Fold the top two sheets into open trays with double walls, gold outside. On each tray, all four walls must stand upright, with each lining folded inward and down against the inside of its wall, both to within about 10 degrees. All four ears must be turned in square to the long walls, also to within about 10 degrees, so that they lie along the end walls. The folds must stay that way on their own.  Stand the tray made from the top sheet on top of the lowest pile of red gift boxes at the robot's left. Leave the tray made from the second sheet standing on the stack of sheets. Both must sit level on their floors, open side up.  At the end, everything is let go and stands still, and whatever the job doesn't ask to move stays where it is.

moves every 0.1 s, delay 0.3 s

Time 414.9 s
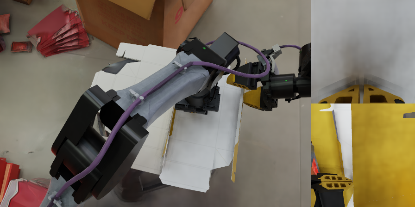C570 R550669321417553516552585487090 L527675309511599496598489481000

R501498502 L489506499499502503500
R500499502 L489506499499502503500
R500499502 L489506499499502503500
R500499501 L489506499499502503500
L489506499499502503500
L489506499499502503500
L489506499499502503500
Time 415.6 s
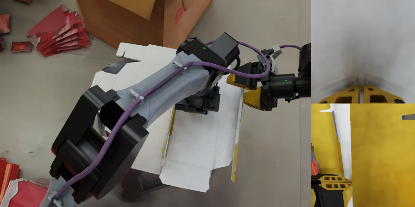C570 R550669321417553517552585487090 L527675309511599496598489481000

L489506499499502503500
R500496500 L489506499499502503500
R500493500 L489506499499502503500
R501489500 L489506499499502503500
R501487500 L489506499499502503500
R501485500500500500493 L489506500499502503500
R500483500499500500493 L489506499499502503500
R499482500499500500488 L489506499499502503500
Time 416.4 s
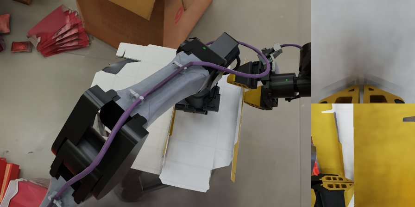C570 R550668321417553517552585488090 L527675309511599496598489481000

R497483500499500500491 L489506499499502503500
R495485501499500500487 L489506499499502503500
R494486501499500500491 L489506499499502503500
R493489501498499500488 L489506499499502503500
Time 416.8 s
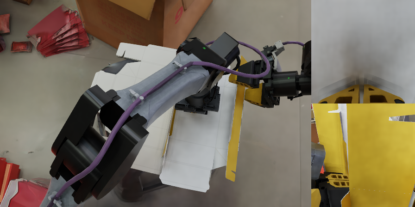C570 R550665321417553518552585488076 L527675309511599496598489481000

R492491501498499500492 L489506499499502503500
R492492501499500500491 L489506499499502503500
R493493501499500500495 L489506499499502503500
R494494501 L489506499499502503500
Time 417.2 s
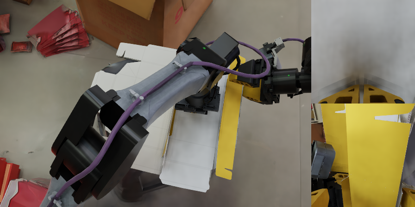C570 R549663322417554518552584488061 L527675309511599496598489481000

R497496500 L489506499499502503500
R499498500 L489506499499502503500
R499498500 L489506499499502503500
R499498500 L489506499499502503500
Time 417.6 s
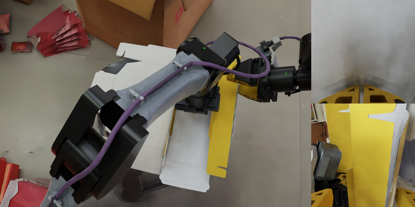C570 R547662322417554517552584488056 L527675309511599496598489481000

R499498500 L489506499499502503500
R499498500 L489506499499502503500
L489506499499502503500
L489506499499502503500
L489506499499502503500
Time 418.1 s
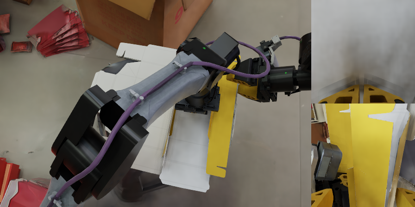C570 R547662322417554517552584488056 L527675309511599496598489481000

L489506499499502503500
L489506499499502503500
R508495498 L488494500499502503500
R517489497 L487482500499502503500
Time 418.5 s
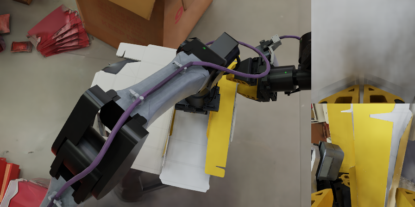C570 R547661322417554517552584488056 L527675309511599496598489481000

R518487493498499497500 L486467500499502503500
R517488490496498494500 L486453501500502502500
R514493488495497492500 L487448501
R512498485493496487500 L487440501
R512501482491495484500 L486433499
R512502480490495481500 L486433499
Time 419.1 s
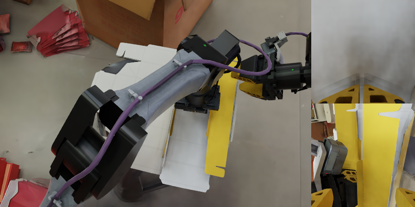C570 R549656321418555516553584488056 L526672309510599496598490481000

R514502479490495479500 L485438498
R512503478490495478500 L482449495
R511503478490496477500 L481456494
R512503478490497477500 L479461495
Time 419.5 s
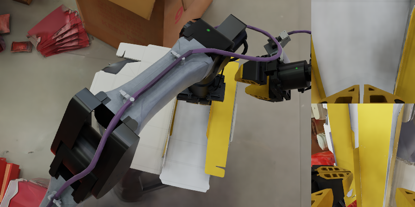C570 R551655317425565510564576485056 L527661311510599496598489481000

R513504477489498476500 L479462497
R513507475489499476500 L473463500
R513509474489500476500 L468463501
R511511474489501477500 L457464502504501500514
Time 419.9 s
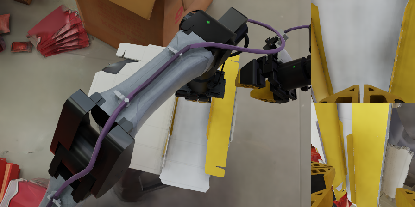C570 R551652314438578505577562486056 L525659310508599494598491482000

R510510477491501478500 L449464504508501499509
R510511481492501481500 L455464506510501498505
R508511485493502481500 L458464512514501497504
R508512488494502480500 L460466515516501496506
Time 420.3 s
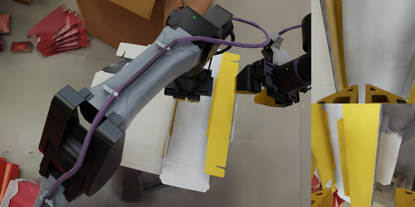C570 R551651309452588500587547484056 L515660310505600491598494483010

R507512490495502481500 L463469513514501497500
R506511494497502481500 L460469515514501498508
R506511498499503480500 L459470517516501498508
R507511500500503481500 L462471513515501499500
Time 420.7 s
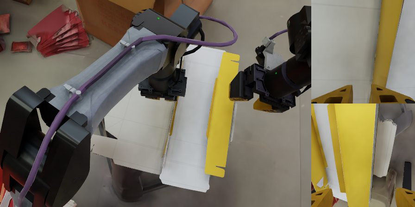C570 R548651305464593496592535483056 L501659311504600497599495486013

R506511501500503480500 L459470513515501500508
R508511503501503481500 L461470515515501500507
R509511503501503481500 L462471514514501500500
R511510503501503484500 L472471512512501500500
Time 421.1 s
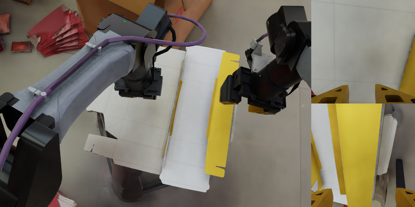C570 R545652304474597496595525482056 L490659314504600504599497488024

R512508503501504485500 L478471510512502500508
R512508503502503486500 L480471508511502500508
R512508503502503487500 L479472506510502500500
R511507503502502487500 L478471508510501500500
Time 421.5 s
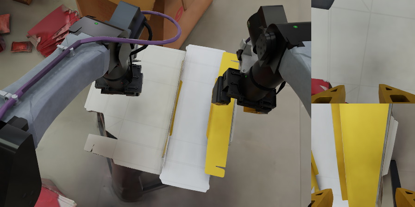C570 R543653304483599497597516482056 L481659317502599510600498491031

R512507504501502488500 L481471508510502500500
R512507504501502488500 L484471506510502500500
R512507504501502489500 L486471505509502500500
R512507504501502489500 L485471505509502500500
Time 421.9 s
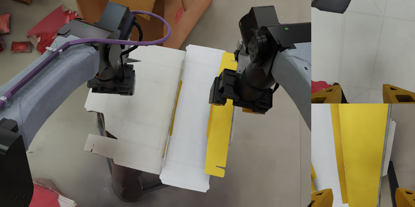C570 R542653304489599498598511481056 L476659318502599512600499491035

R512507505502502489500 L485471506509501501500
R512507505502502490500 L487471505509501501500
R513507505501502491500 L490471504508502500500
R513507503501502491500 L492471503508502500500
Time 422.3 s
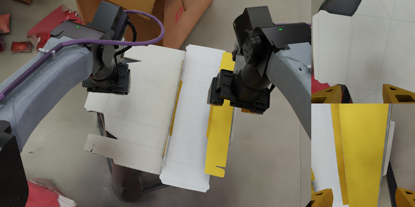C570 R541653304492600498598508481056 L474659318501599514600500491035

R513507503501501491500 L492471503507502499500
R513507503501501492500 L493471502507502499500
R512506503500501493500 L493471503507502499500
R510505502500501494500 L495474502507501499500
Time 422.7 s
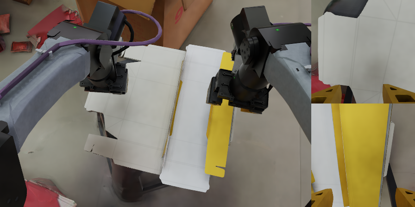C570 R541653305494600499598506480056 L473659318500599515600501491035

R507504501499501496500 L497481500504501500500
R504504501 L498490498
R502504500 L499498498
R501504500 L499501498
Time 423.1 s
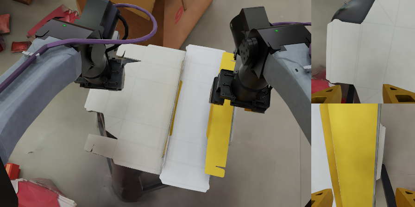C570 R544654305499600500598501479056 L472653320502598522600500490035

R500504500
R499504500
R499503500
hold
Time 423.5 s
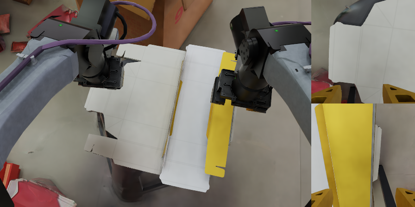C570 R544654305500600500598500479056 L472652320502597522599500489035

hold
R499498500
R499498500
L501499502
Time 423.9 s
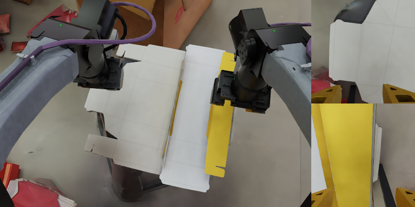C570 R544655305500600499598499479056 L471652319501598521599501490035

hold
R499498500
hold
L500502500
L500502500
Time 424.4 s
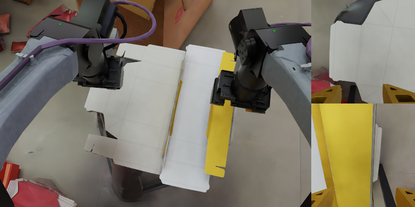C570 R544655305500600499598499479056 L471652320502598522599501490035

L500502500
L500502500
R501506499500499500489 L500502500
R503513498500499500489 L500502500
R503522498500499500495 L500502500
R502530498
R502533500
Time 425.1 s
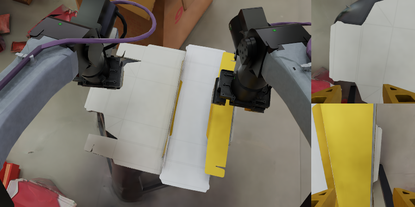C570 R544655306500600499598500479045 L471652320502598522599501490035

R501532503
R501528503
R500524503
R500521502
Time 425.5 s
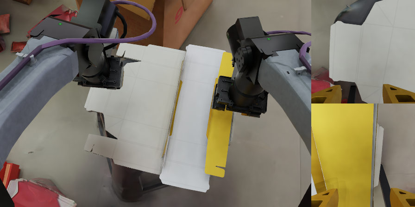C570 R544662304501600498598499479045 L471652320502598522599501490035

R500521502
R500520500
R500519500
R499519499
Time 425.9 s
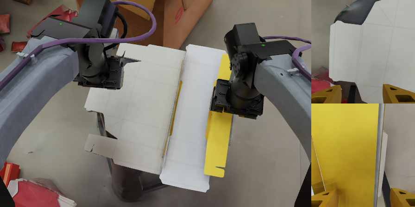C570 R544666305500600499598499479045 L471652320502598521599501490035

R499519499
R500517498
R500514497
R500512497
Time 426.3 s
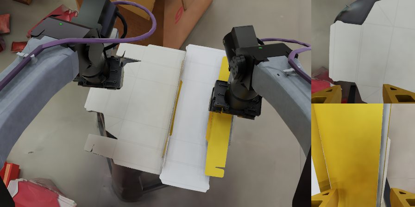C570 R544668306500600500598500479045 L471652320502598521599501490035

R500511497
R501511497
R501511497
R500510497
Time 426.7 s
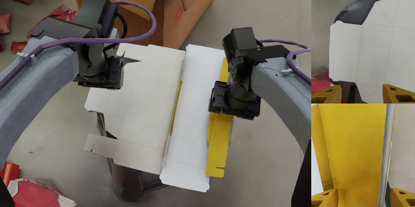C570 R544669306500600500598500479045 L471652320502598521599501490035

R500506498
R500503499
hold
hold
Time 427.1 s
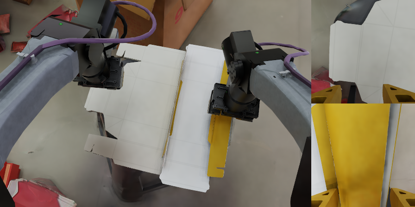C570 R544672305500600500598500479045 L471652320502598521599501490035

hold
R497500500500500500489
R494500500500500500489
R494500500500500500493
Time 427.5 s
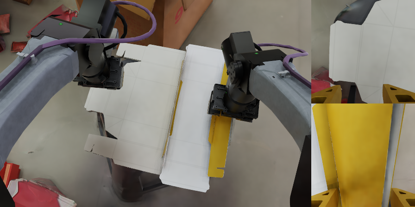C570 R544672305500600500598500480045 L471652320502598521599501490035

R493499501500501500485
R491499502500501500486
R492499502500501500481
R493498502500501500487
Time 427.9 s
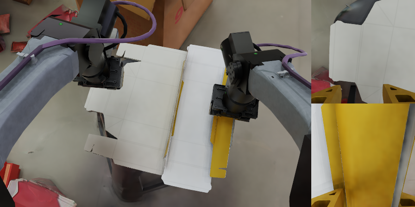C570 R544672305500600499598499480028 L471652320502598521599501490035

R495497503501502500484
R496496503501502500491
R498496503
R498496504
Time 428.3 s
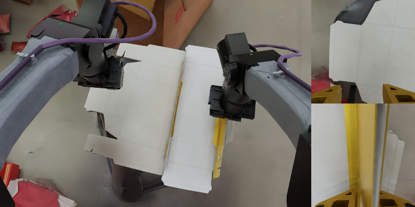C570 R542673305500600499598500481003 L471652320502598521599501490035

R498496503
R499496503
R499496503
R500496502
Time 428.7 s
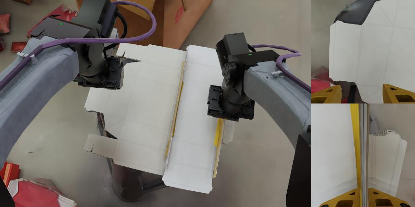C570 R542673305500600499598500480003 L471652320502598521599501490035

R500497500
R501499498
R501499498
hold
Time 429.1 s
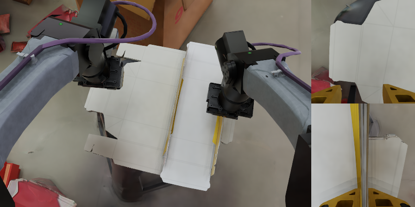C570 R541672306500600500598500479003 L471652320502598521599501490035

hold
hold
hold
hold
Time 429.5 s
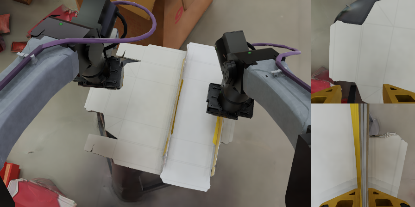C570 R541672306500600499598500479003 L471652320502598521599501490035

R500494501500499500497
R500488502500498500497
R500487504500494500497
R500490504500491500497
R500494505500484500497
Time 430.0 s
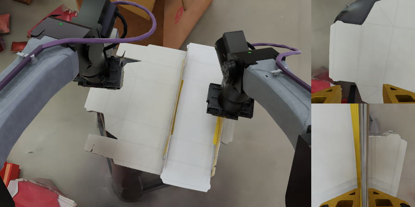C570 R541671306500600499598500479003 L471652320502598521599501490035

R500498507500479500497
R499500509499475500497
R499503510499473500497
R498504509498472500497
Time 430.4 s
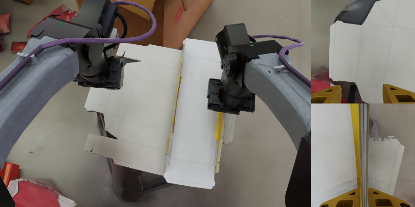C570 R541668308500600500599500489003 L471652320502598521599501490035

R497504508498471500497
R495503509498471500497
R494503509499471500497
R493503508499471500497
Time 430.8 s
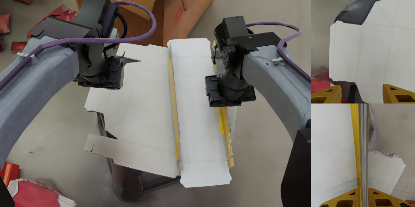C570 R540668312500600501599500513003 L471652320502598521599501490035

R492504507498471500497
R492504507498471500497
R491504507498471500497
R491504505498471500497
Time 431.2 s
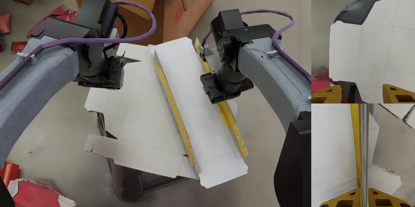C570 R538667316500600501592500538003 L471652320502598521599501490035

R490504505498471500497
R489504505498471500497
R489504505498471500497
R488505504498471500497
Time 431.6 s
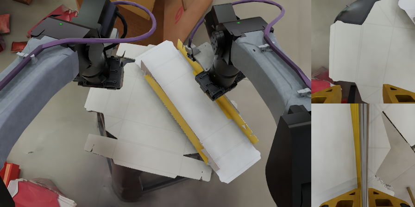C570 R535667319500600501579500561003 L471652320502598521599501490035

R488505503498471500497
R487505502498472499497
R487505501498472499497
R487505501498472500497
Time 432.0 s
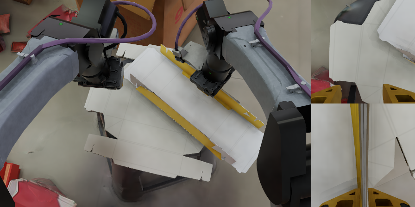C570 R532667322500600501561499579003 L471652320502598521599501490035

R488505500497473500497
R492506499497479500497
R494509498497483500497
R496511496497486500497
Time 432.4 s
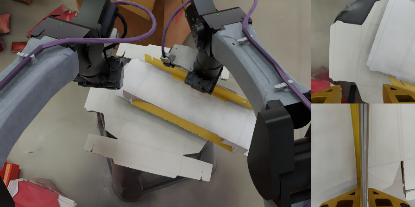C570 R527667324500600501539499592003 L471652320502598521599501490035

R497511497498490500497
R498512498498493500497
R498514498498495500497
R499516498498497500497
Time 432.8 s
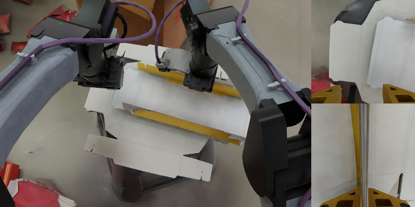C570 R526668324500600500527500596003 L471652320502598521599501490035

R499515499499497500497
R499513499
R499511499
R499511499
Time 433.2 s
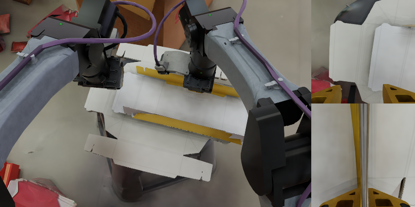C570 R526669324501600499525500597003 L471652320502598521599501490035

R499511498
R499511498
R499510498
R499507500
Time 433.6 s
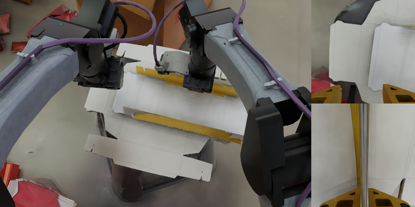C570 R526669324501600500524500597003 L471652320502598521599501490035

R499504500
hold
hold
hold
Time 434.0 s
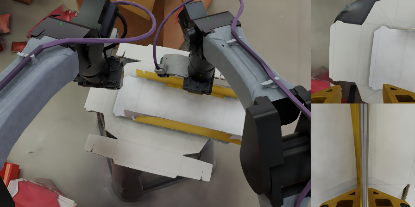C570 R525672324501600500522500597003 L471652320502598521599501490035

hold
R500499500499500500532
R500499500499500500532
R500499500499500500521
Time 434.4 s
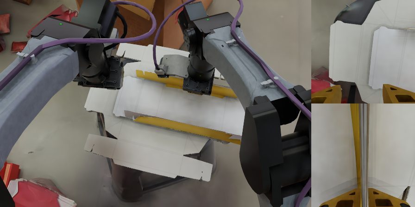C570 R525672324501600500522500598003 L471652320502598521599501490035

hold
R500498500
R500497500
R500494500
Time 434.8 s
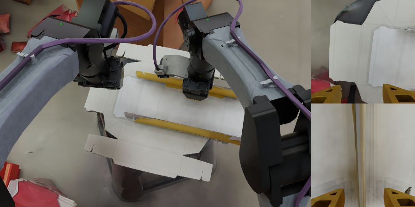C570 R526673323501600499522501598033 L471652320502598521599501490035

R500492500
R500484499
R501477498
R501469498
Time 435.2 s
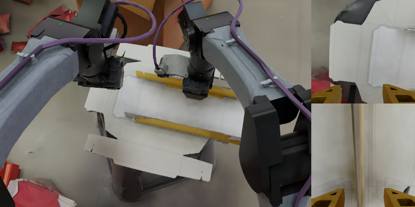C570 R525671324501600499522500598033 L471652320502598521599501490035

R501462497
R501460496
R502461494
R502467493
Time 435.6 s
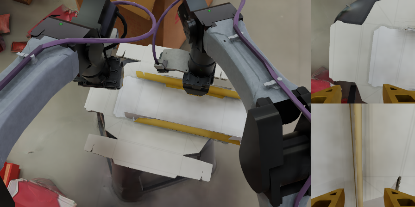C570 R525665325501600500522500598033 L471652320502598521599501490035

R503472492
R505481491498503501500
R506487490498505501500
R511491489498511504500 L506501496500507500500
